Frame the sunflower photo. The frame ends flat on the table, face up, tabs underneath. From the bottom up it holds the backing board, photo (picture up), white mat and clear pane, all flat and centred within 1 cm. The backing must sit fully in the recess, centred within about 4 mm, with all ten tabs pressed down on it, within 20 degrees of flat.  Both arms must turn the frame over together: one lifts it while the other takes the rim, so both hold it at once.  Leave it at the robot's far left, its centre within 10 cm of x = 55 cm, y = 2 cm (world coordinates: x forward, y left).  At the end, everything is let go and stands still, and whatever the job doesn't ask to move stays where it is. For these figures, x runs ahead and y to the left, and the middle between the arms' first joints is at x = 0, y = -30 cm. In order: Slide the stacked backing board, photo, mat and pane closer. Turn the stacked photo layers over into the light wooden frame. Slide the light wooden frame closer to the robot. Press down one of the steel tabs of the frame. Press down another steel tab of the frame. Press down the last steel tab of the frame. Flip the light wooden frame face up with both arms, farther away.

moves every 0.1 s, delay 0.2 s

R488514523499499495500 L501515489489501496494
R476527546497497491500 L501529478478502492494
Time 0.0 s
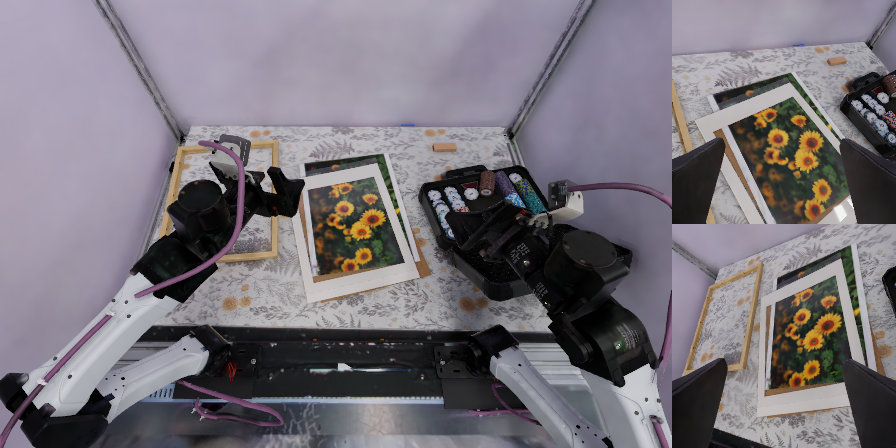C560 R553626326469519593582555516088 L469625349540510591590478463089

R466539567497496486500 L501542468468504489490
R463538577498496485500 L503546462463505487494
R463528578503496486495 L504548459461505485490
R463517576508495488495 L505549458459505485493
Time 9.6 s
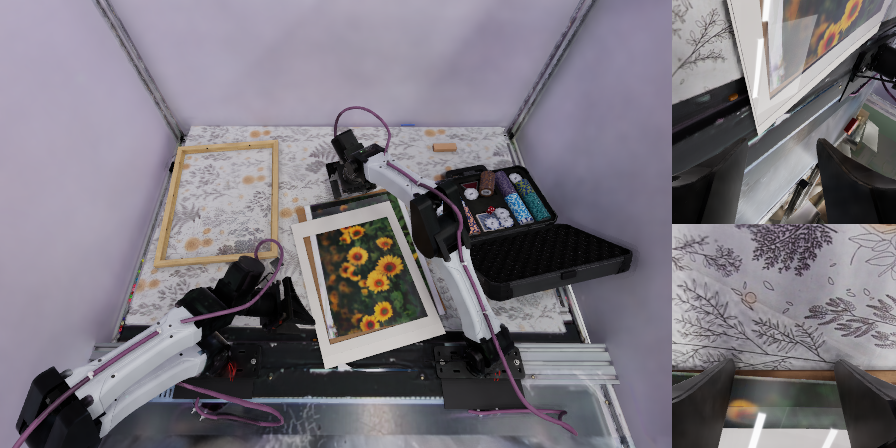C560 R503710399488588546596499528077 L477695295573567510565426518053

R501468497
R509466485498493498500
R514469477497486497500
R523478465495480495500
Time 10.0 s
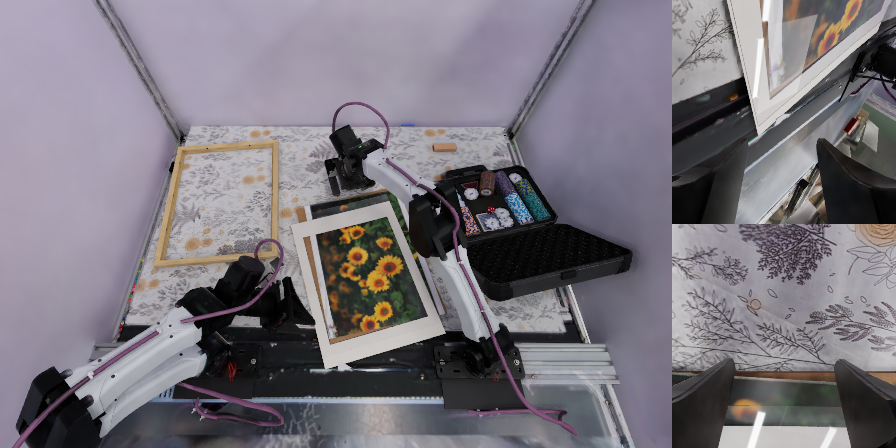C560 R502707401488588546596499528077 L477695295573567510565426518053

R525474462496475496500
R527471465498473497500
R527472469500472498500
R526475471501471498500
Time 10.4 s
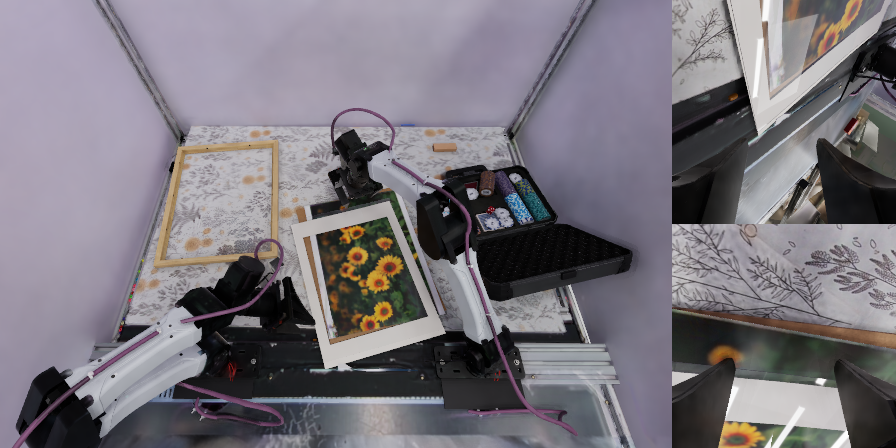C560 R509707390488593536589494545077 L477695295573567510565426518053

R525479469500471498500
R525481469500471498500
R525481468499471499500
R526482468499471499500
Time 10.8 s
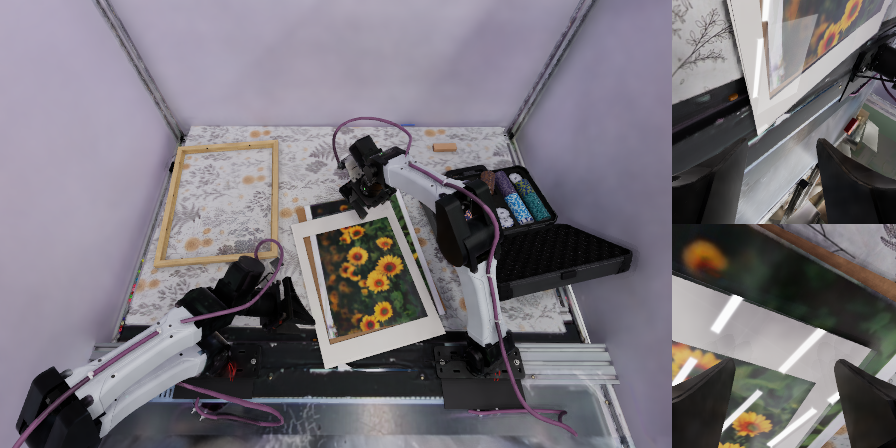C560 R518704380485595528575492566077 L477695295573567510565426518053

R526483467499470498500
R527485464498470498500
R527486462497470497500
R528487460496471497505
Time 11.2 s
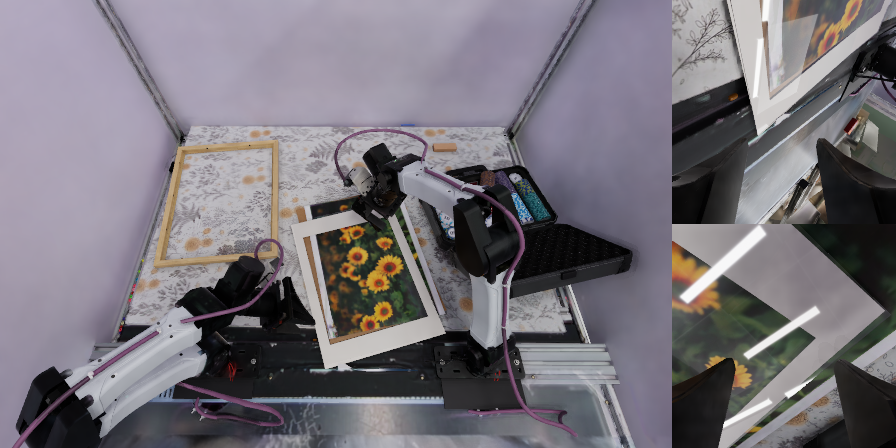C560 R527703371483596521554491583077 L477695295573567510565426518053

R529489459496471496505
R530490457495471496505
R530491456494471496500
R531491456494471496500
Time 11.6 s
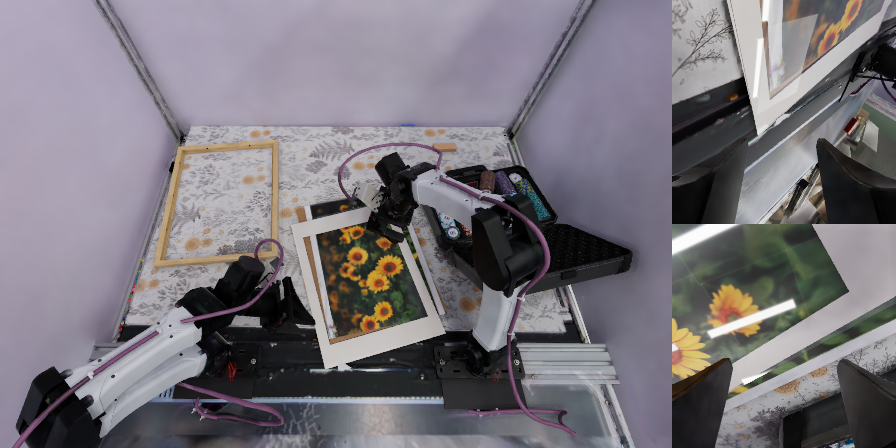C560 R537702360485598514526491596081 L477695295573567510565426518053

R531492455493471496500
R531493454493471496500
R531495453492471495500
R528499456493473496500
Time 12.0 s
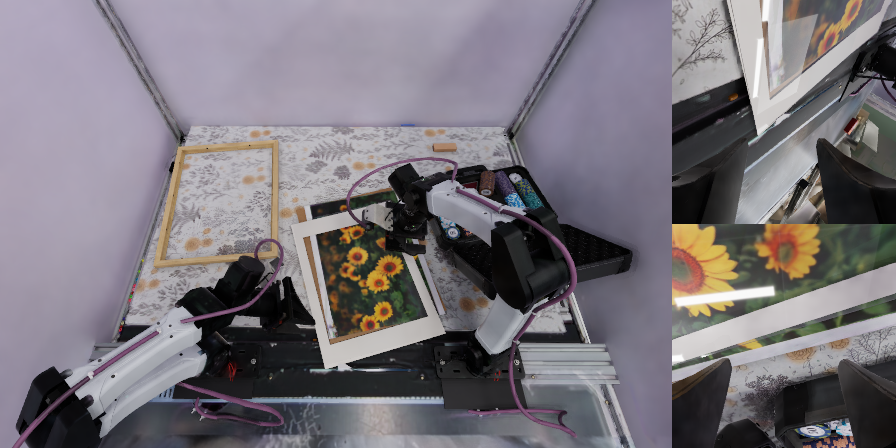C560 R544701351487599508503492600082 L477695295573567510565426518053

R526504459493475495500
R520515469494483497500 L506507499
R514524478495490498500 L512513497
R509523486496495499500 L518520496
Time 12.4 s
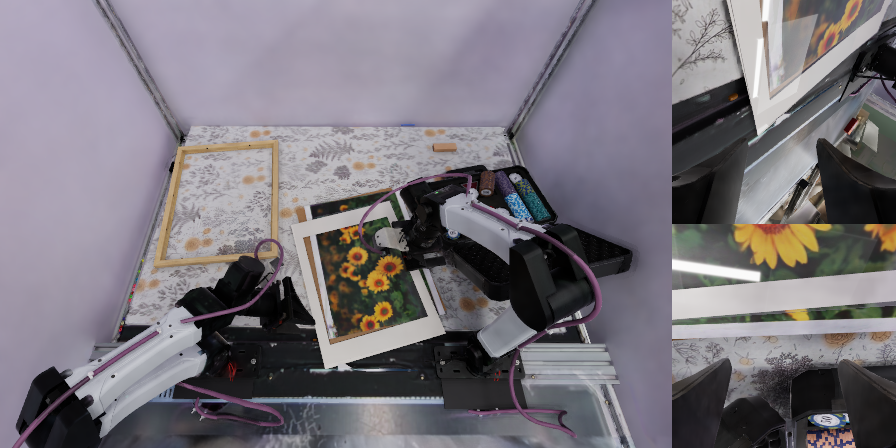C560 R551701342491600501478497597082 L477695295573567510565426518053

R505518493 L519526496
R503515495 L515526499499496500500
R504515493 L513521503500495498500
R503515484494500501500 L510516505501495497500
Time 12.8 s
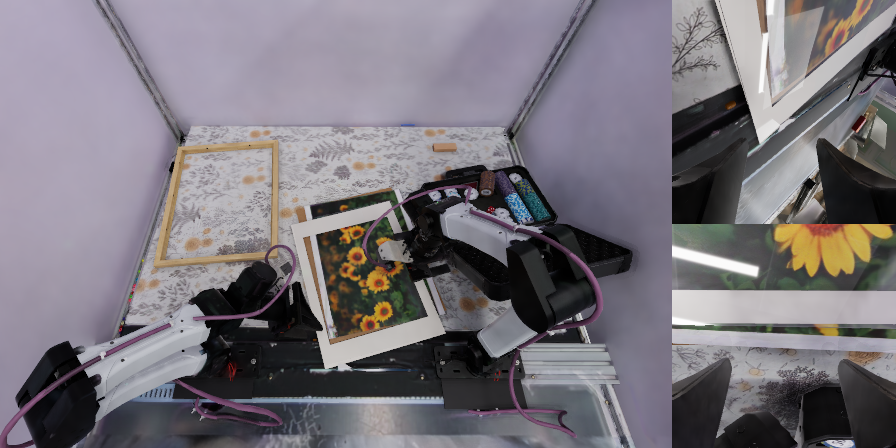C560 R553707339493600499471498596082 L482700293572569507567428516053

R502513478491500502500 L507513504501496496500
R501513472488501503500 L504512502501497497500
R498513469486501504500 L502514500
R497515464484501505500 L508510499
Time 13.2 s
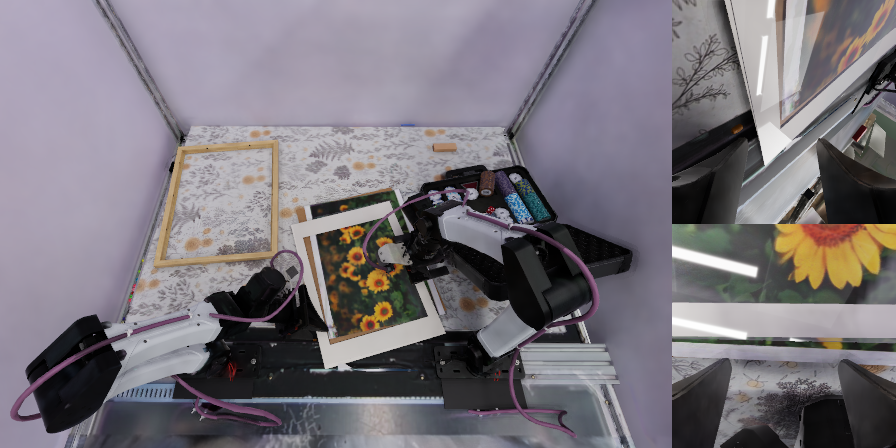C560 R554710339493600499471499596082 L484705294572569508567428519053

R496517459481501506500 L514508498
R496517459481501506500 L520504498
R496517460482501506500 L524500501
R496517460482501505500 L526497502501498498500
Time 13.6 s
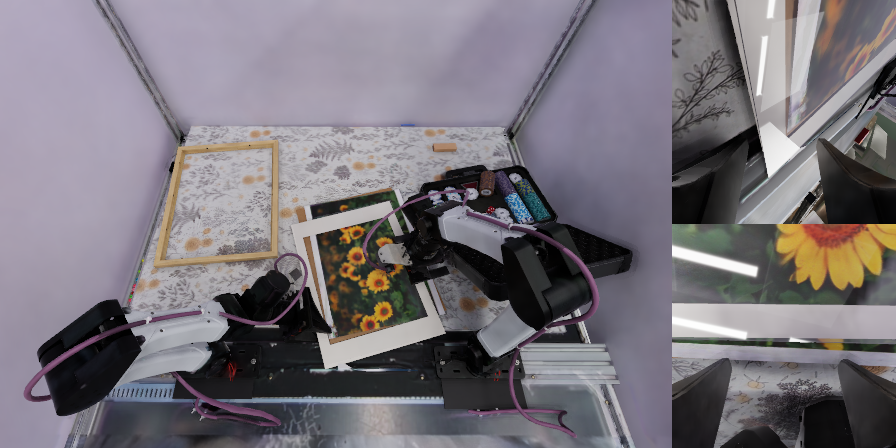C560 R554710339493600499471499596082 L487709293572569508567428518053

R496517460482501505500 L526497502500498498500
R497517460482501505500 L525497503500497498500
R497517460482501505500 L525497503500497498500
R497517460482501505500 L518492502501497496500
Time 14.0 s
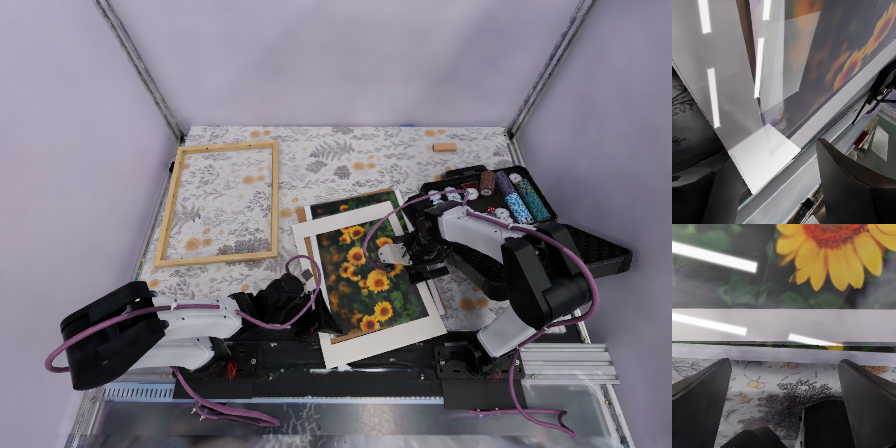C560 R554710339493600499471499596082 L493709293572569508567428518053

R497517460482501505500 L510488502501497495500
R497517460482501505500 L504484502501497494500
R497517460482501505500 L502480502502498492500
R496517460482501505500 L502483502502498493500
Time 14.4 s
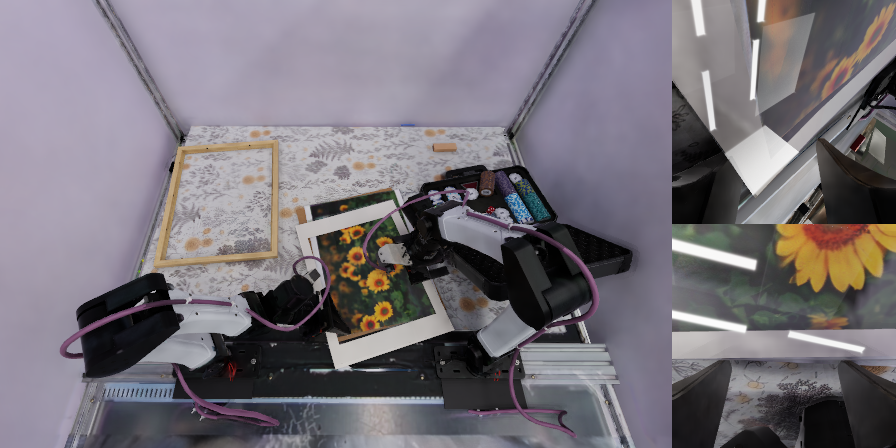C560 R554710339493600499471499596082 L497709293572569508567428518053

R496516460482501506500 L502488502501499494500
R497516460482501505500 L503492501501499495500
R497516460481501505500 L503494500500499496500
R496516460482501505500 L503494500500499496500
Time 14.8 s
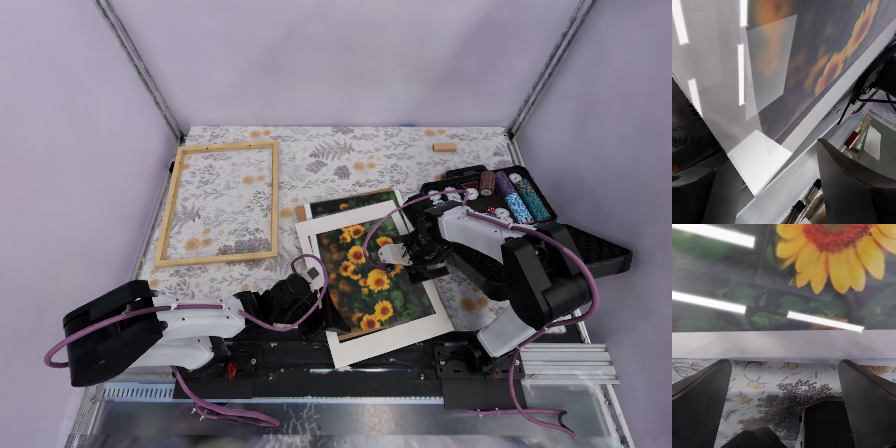C560 R554710339493600499471499596082 L498705293574567509565426517053

R496516460481501505500 L503494501500499496500
R496516460481501505500 L502494501500499496500
R497516460482501505500 L503494501500499496500
R497516460482501505500 L503495500500500496500
R497516459481501505500 L503496500
R497516460482501505500 L503497500
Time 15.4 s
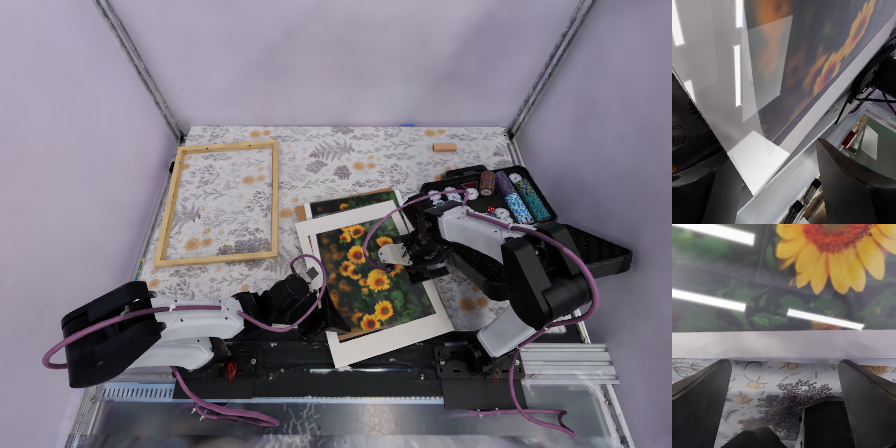C560 R554710339493600499471499596082 L498705294575566510563425518053

R496516460482501505500 L503497500
R496516460482501505500 L503497500
R497516459481501505500 L503497500
R497516460482501505500 L502497500
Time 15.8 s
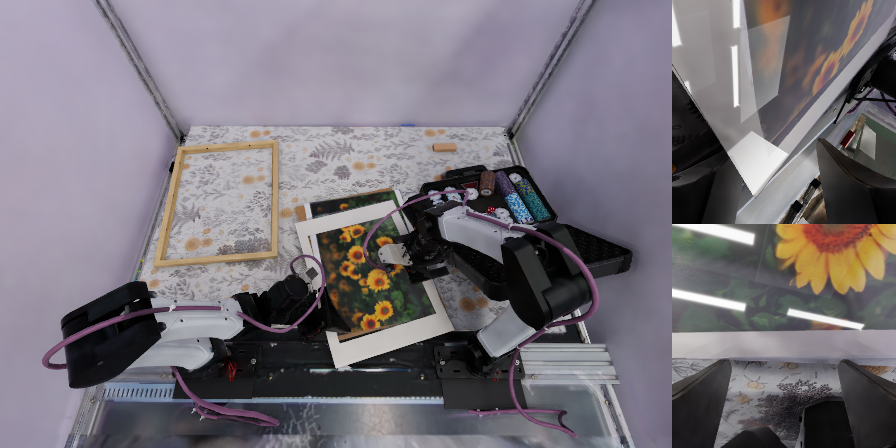C560 R554710339493600499471499596082 L498705293576565510563424518053

R497516460482501505500 L501498501
R496516460482501505500
R497516460482501505500
R497516460482501505500
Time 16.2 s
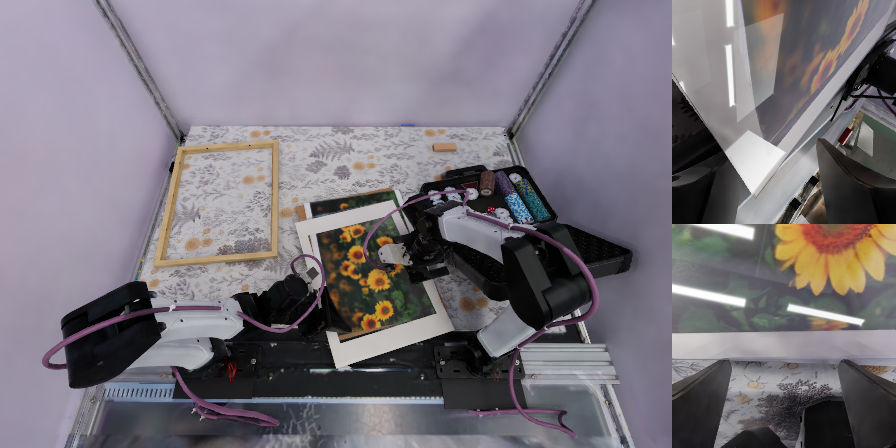C560 R554710339493600499471499596082 L498704293576564509562423518053

R497516460482501505500
R497516460482501505500 L499496506504496497500
R497516460482501505500 L499491510507494493500
R497516460481501505500 L496488519511489491495
R496516460482501505500 L494487528513485491495
R496516460482501505500 L492489537514482493495
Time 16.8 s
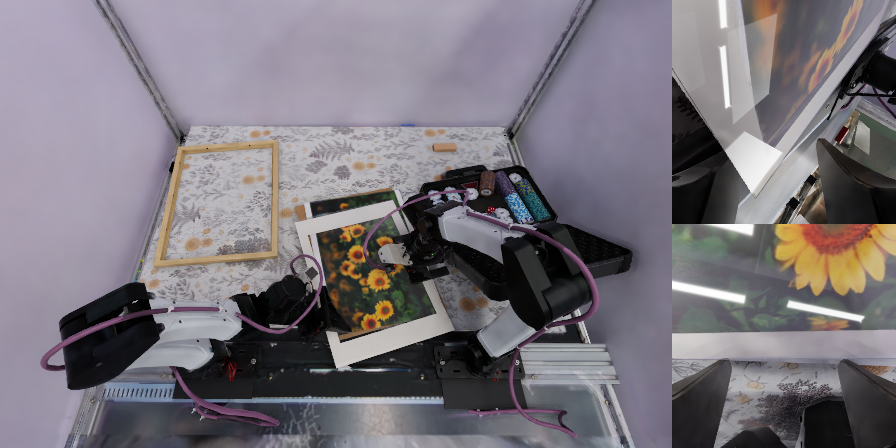C560 R554710339493600499471499596082 L498703293579561511559421517053

R496516460482501505500 L491491544515479494500
R497516460482501505500 L490493547515478496500
R497516460482501505500 L488494547515478497500
R497516460482501505500 L488494548514478499500
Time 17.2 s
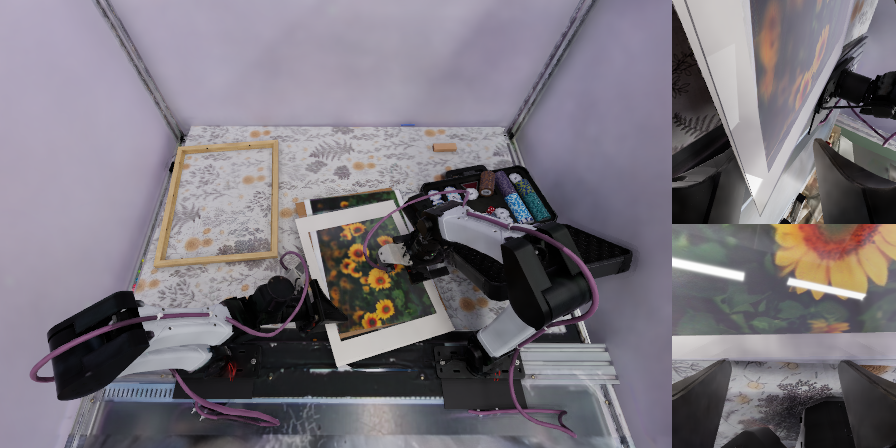C560 R554710339492600499471499596082 L496699301582551527548414516048

R497516460481501505500 L487495549514478500500
R497516459481501505500 L486497549513478501500
R497516459481501505500 L485498548513478501500
R496516459481501505500 L484498548513477501500
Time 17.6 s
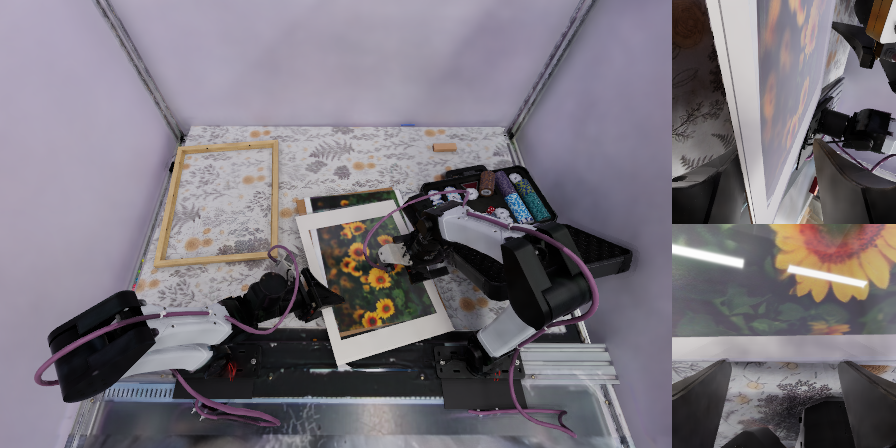C560 R554710339492600499471499596082 L495697311578545543543411515048

R497516459481501505500 L484497547513478501500
R497516459481501505500 L483496545513478501495
R497516459481501505500 L484494542512479501495
R497516459481501505500 L486493536511482501500
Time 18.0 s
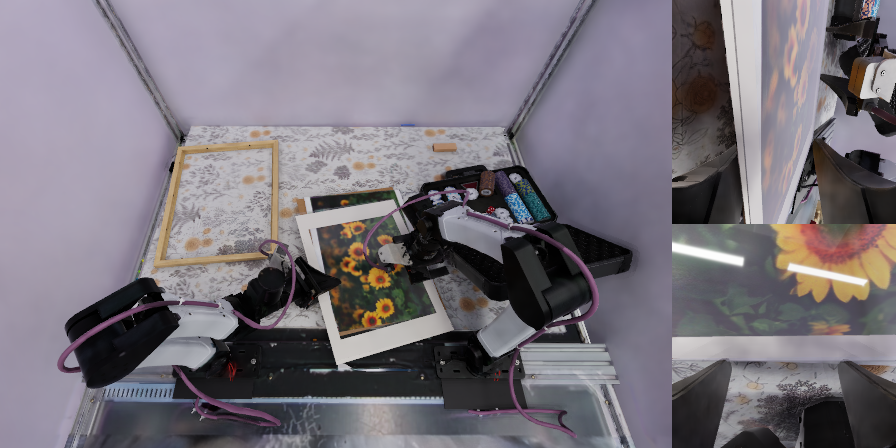C560 R554710339492600499471499596082 L492697322570541559541410515047

R497516459481501505500 L491489530510485495490
R497516459481501505500 L496486526510488491491
R497516459481501505500 L501486520509491490487
R497516459481501505500 L503484515508493490492
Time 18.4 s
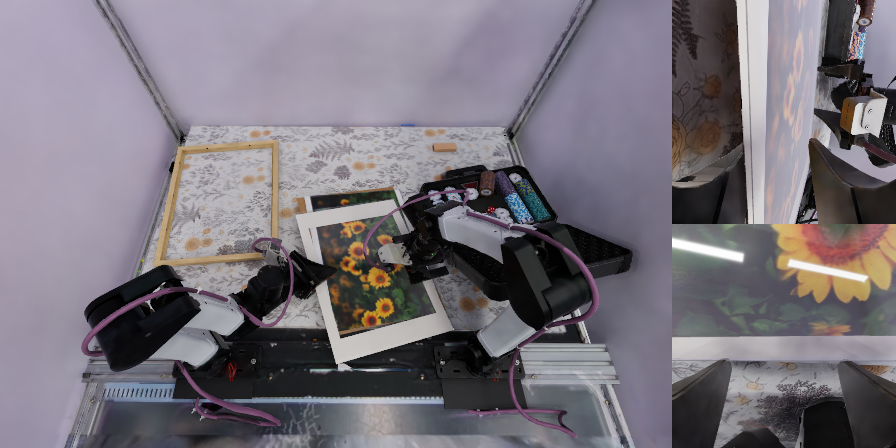C560 R553710339492600499471498596082 L490697330562535570537408513036

R497516459481501505500 L503483512507494491494
R497516459481501505500 L500486508506495494493
R497516459481501505500 L497491505504495497494
R497516459481501505500 L494496502503496499490
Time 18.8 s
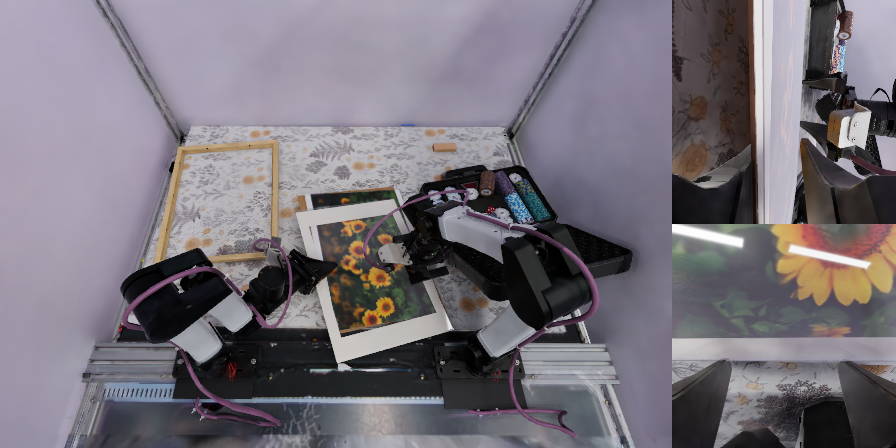C560 R553710339492600499471498596082 L491696333562528573530405511028

R497516459481500505500 L491500501502496500493
R497516459481500505500 L491503500502496501479
R497516459481500505500 L492505500501496502483
R497516459481500505500 L494503500501496502491
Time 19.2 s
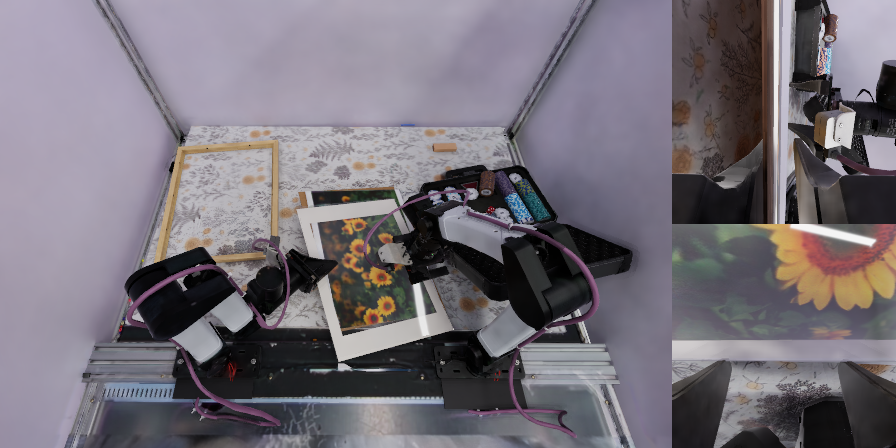C560 R554710339492600499471498596082 L492693333563524574526404509014

R497516459481500505500 L493503501501496502491
R497516459481500505500 L492504502500496502491
R497516459481500505500 L492504502500496503491
R497516459481500505500 L493504502500496503491
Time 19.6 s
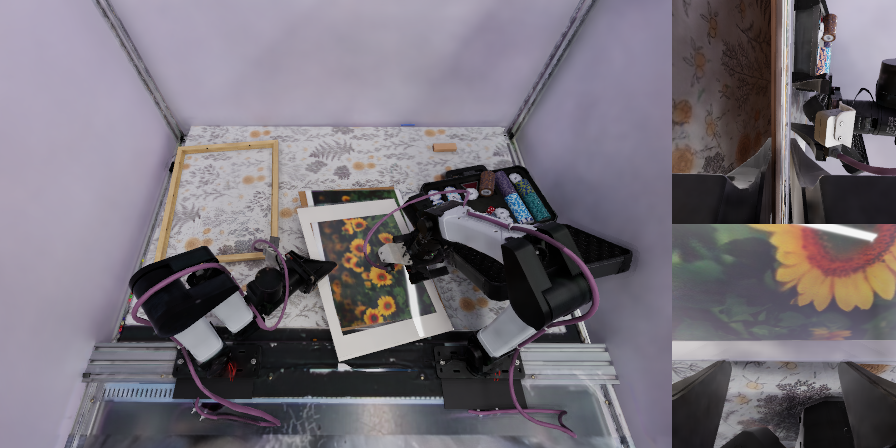C560 R554710339492600499471498596082 L492693333563523574526404508010

R497517458481501504500 L493505502500496502491
R497517459481501504500 L493505502500496502491
R498517459481501504500 L494504503500496502491
R500516459482501503500 L496504502499497502491
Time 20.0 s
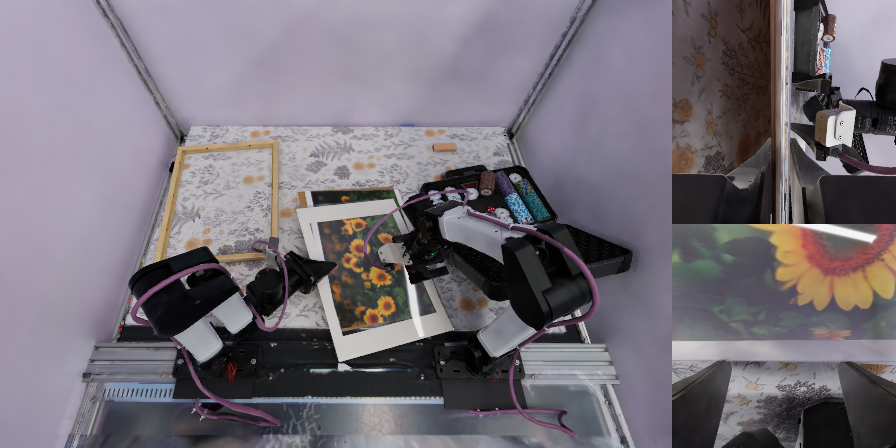C560 R553710339491600499471498596082 L491693333563523574526404508010

R501517459482501503500 L496504503499498502491
R500517459482501503500 L496504503499498502491
R501517459482501503500 L497504503499498502491
R500517459482501503500 L497504502499498502491
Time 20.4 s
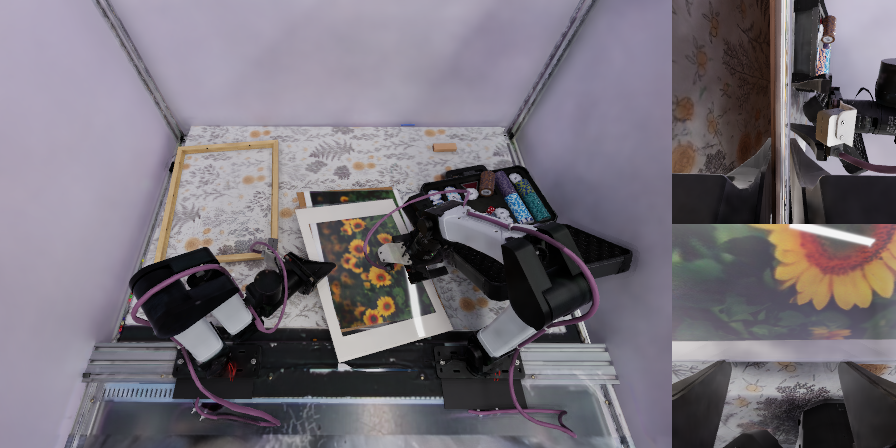C560 R553710339490600499471498596082 L491693333562523575526404508010

R501517459482501503500 L497504503
R501517459482501503500 L497504503
R501517459482501503500 L497505502
R500517459482500503500 L497504502
R501512475489500501500 L497504502
R501508491496500500500 L497504502
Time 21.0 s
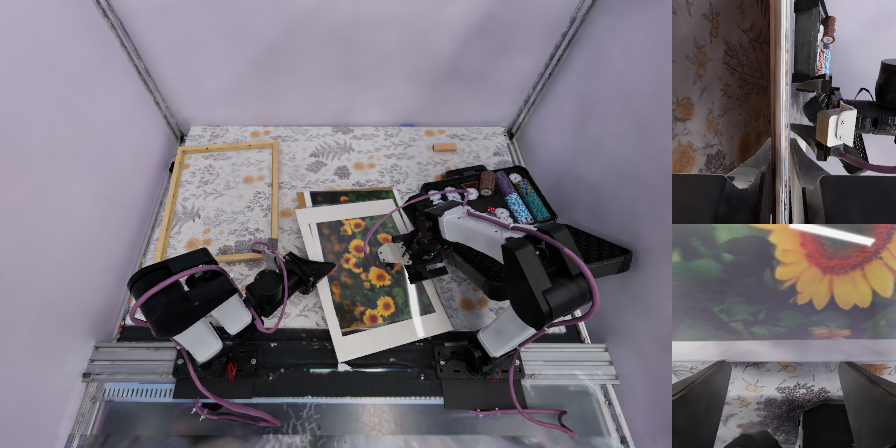C560 R553710339490599499471498596082 L491693333562523575526404508010

R501502495498500500500 L498504502
R500495499499500500500 L498504502
R499475495 L500503500
R498455493 L502502498
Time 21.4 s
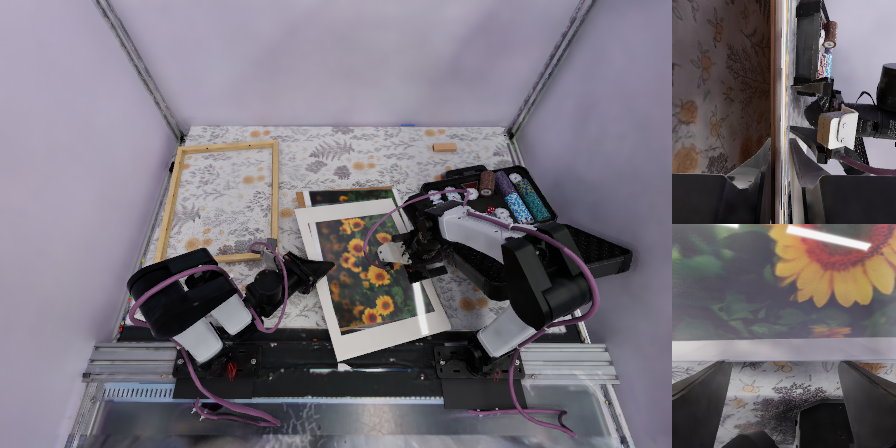C560 R552710340490599500471497596082 L490693333560523576527404509010

R498438489 L509489494498505505491
R500430482498501501500 L514475493497506508491
R504439472501508510478 L519463495495506514491
R506452465503515518478 L524459497493506518491
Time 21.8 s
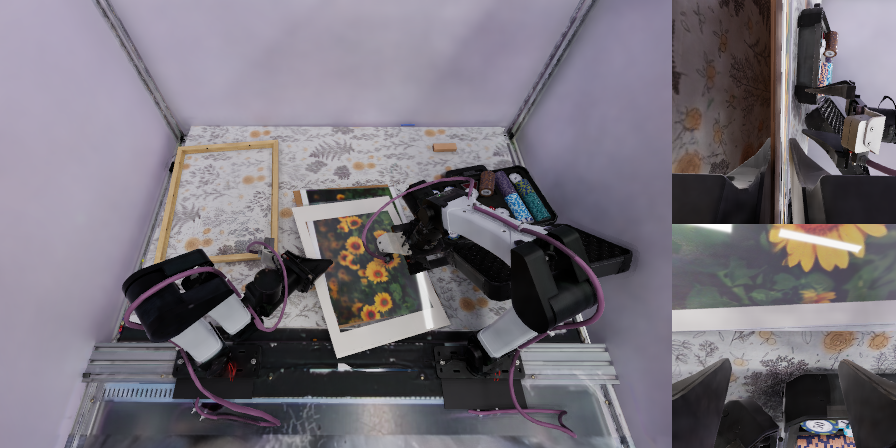C560 R551699343489599503471494596082 L489692335557525578528405510011

R508463461505522527464 L534457496491507521491
R508470460506525532479 L538454495490508521491
R504474462506525535465 L540454494490508521491
R498474466508524537479 L540455494490507521491
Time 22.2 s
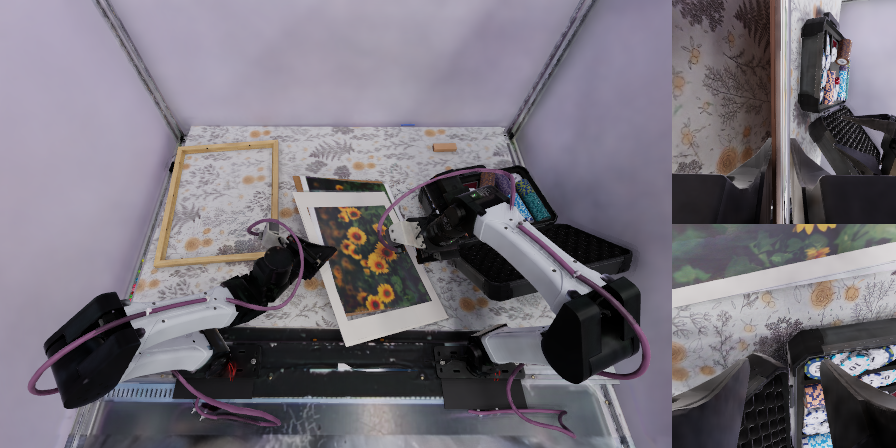C560 R553683338475595517484479597048 L492679338549538578545412515010

R494473471510524538465 L534456497490507521491
R493472473511523539479 L526456498490507521491
R490481481506515530488 L511456501489507521491
R487490488501507521500 L500456503490506521491
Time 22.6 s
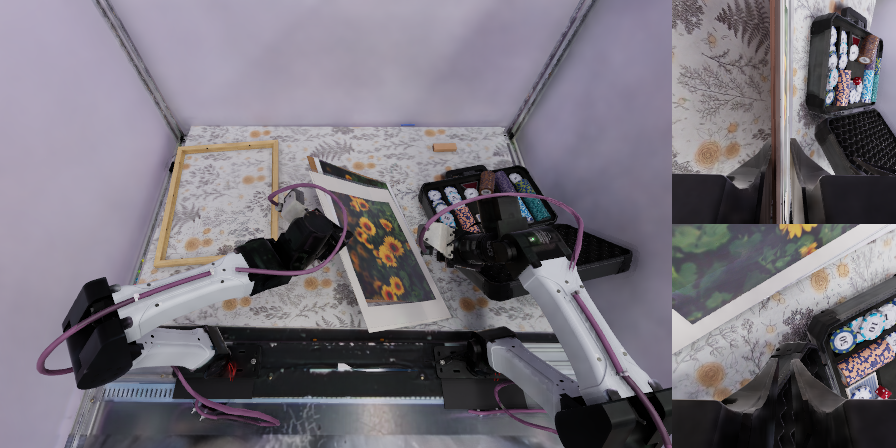C560 R558674329455580539518466592006 L501666341538556574566427521010

R485498494497500514500 L488459505490506519491
R487504496495499509500 L478461508491505518491
R489504495496498508500 L471466508492505515491
R491503495497498507500 L471469507493506512491
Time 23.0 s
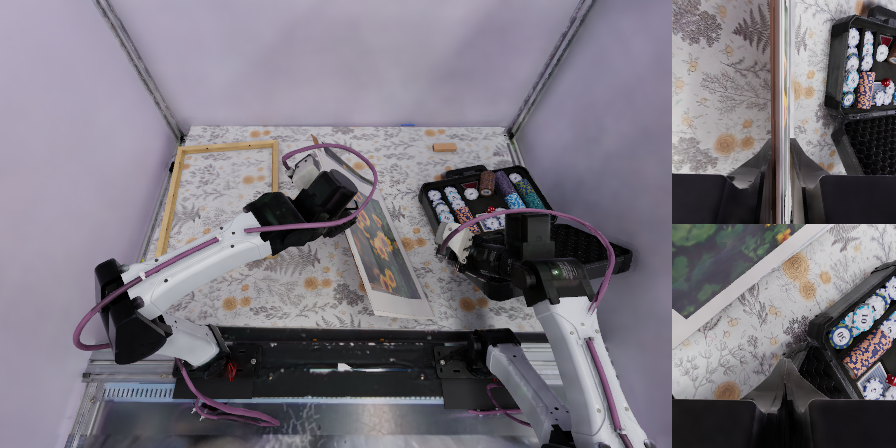C560 R558669326448569550534464587000 L500654345524569568581447525010

R493503496498499505500 L473473505493507510491
R495501497499499503500 L476474504493507508491
R480507489504490502500 L481475504494508506491
R463514480509481502500 L483477504495508504491
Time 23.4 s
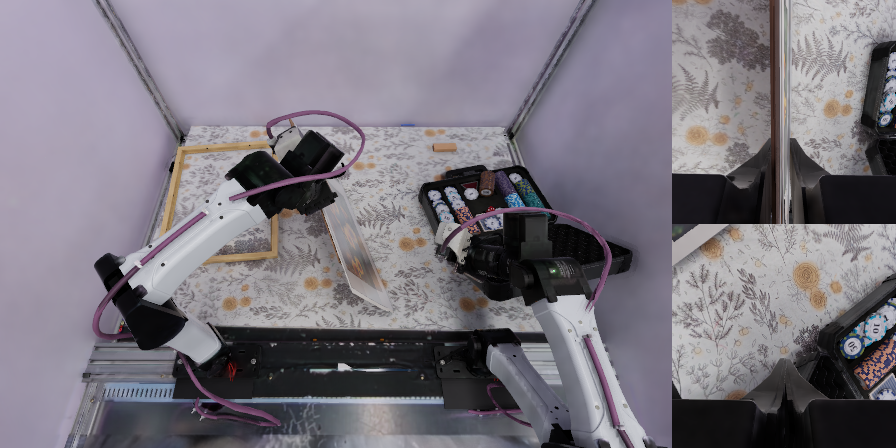C560 R556670325444568547535468588000 L486646351508577564589466530010

R449520471513473502500 L485478505495508503491
R445518470517471503500 L487478506495508503491
R448515477519474503500 L496481511495508507491
R449514482519476503500 L505485513495508510491
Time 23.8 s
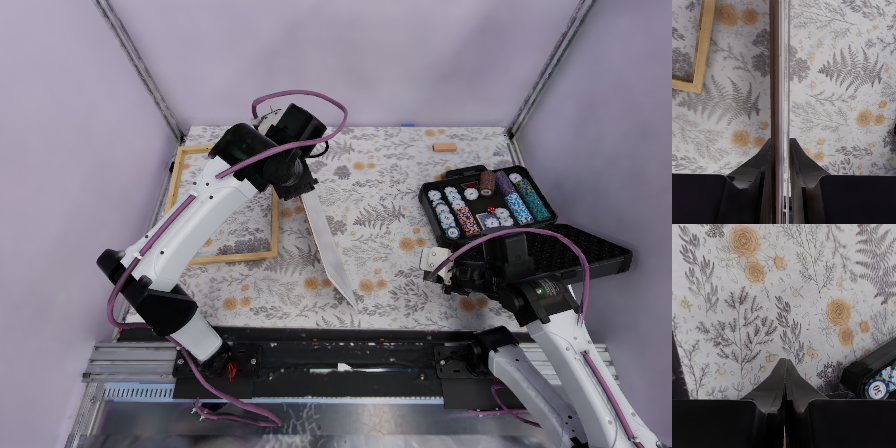C560 R544676316431563536515464592000 L475642355498581559593479531010

R449514485520477504500 L512495508496508507491
R448510488522478505500 L511504501497506503491
R446509489523479507500 L507508493498505499491
R443507488523478508500 L508507491500504497491
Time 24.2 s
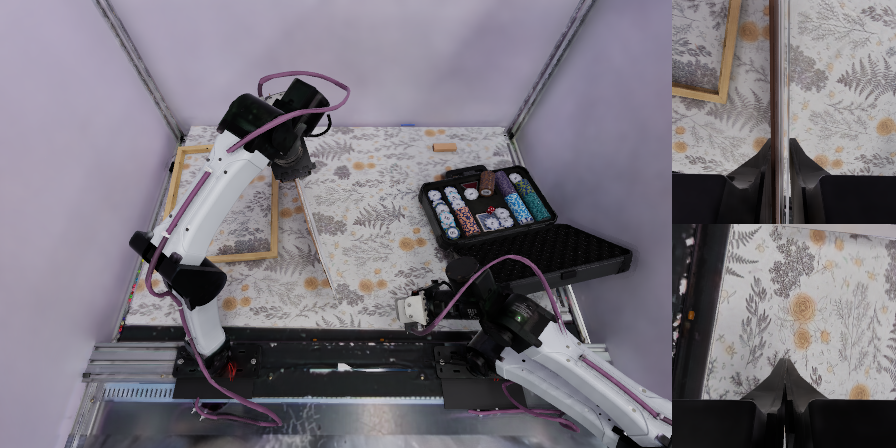C560 R525686303419557514480452585000 L473641361489583555595493529010

R440506490524477509500 L512507491500505494491
R438502491525475511500 L517505493500505492491
R438493500522481512500 L519504495500505491491
R439486506519487514500 L521504495499506490491
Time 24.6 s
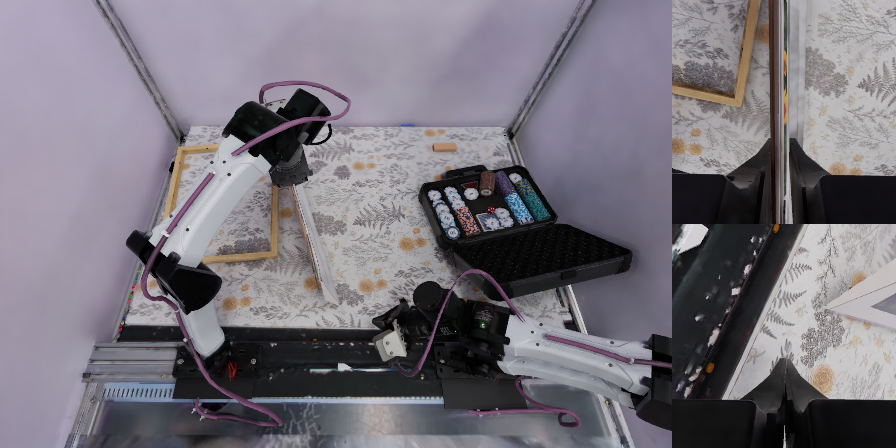C560 R511696294418557496457443570000 L469644360484582555595499530011

R441476513515493514500 L520504494499506491491
R439467519513496515500 L520504493499506490491
R450463519512499514500 L521502493498505491514
R465467515510500512500 L521501494498505491506
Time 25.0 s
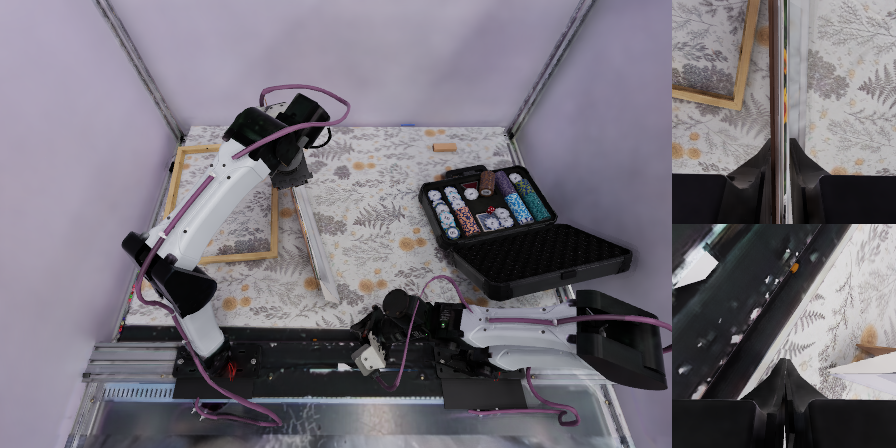C560 R498701293418557490450438561000 L469645360485581556596498529010

R481475509508500509500 L521499494497505492513
R487481507507500507500 L521497495497505492500
R486482514507500506500 L520497495500504492505
R486484520507500505500 L520497496503504493500
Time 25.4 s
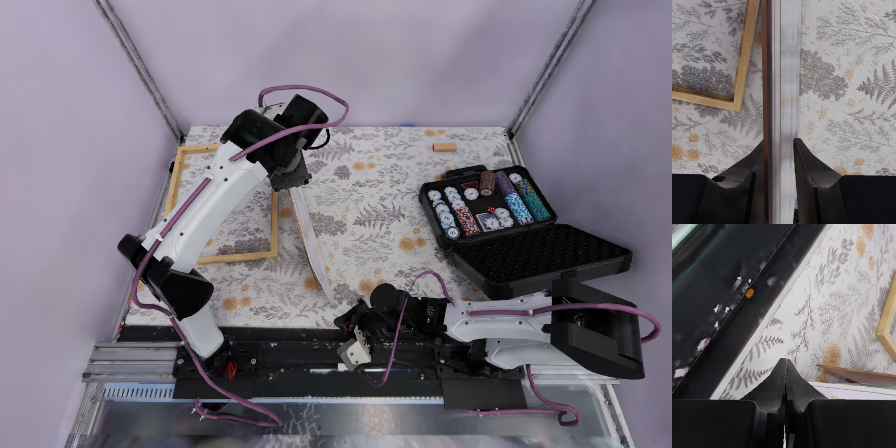C560 R492697295415552491453434559000 L469645360485581557596497529023

R486486525506501504500 L519499497505504495500
R487489527504501503500 L519497497507504495500
R488489526504500503500 L519493497510504495500
R488489525503499503500 L518491498511503495500
